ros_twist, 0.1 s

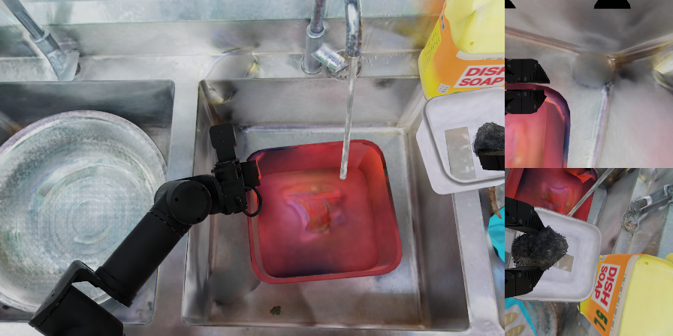R 436 -338 404, 43 17 -88, 35 -94 -1, 47. L 512 104 89, 38 0 -92, 16 -98 7, 8. Camera 145 13 1100, 35 7 -93, 2 -100 -7

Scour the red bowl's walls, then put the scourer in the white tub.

right_twist: {linear: {x: 0.010, y: -0.047, z: 0.001}, angular: {x: -0.05, y: 0.00, z: -0.03}}
right_gripper: {position: 0.003}
left_twist: {linear: {x: 0.000, y: 0.000, z: 0.000}, angular: {x: 0.00, y: 0.00, z: 0.00}}
left_gripper: {position: 0.000}
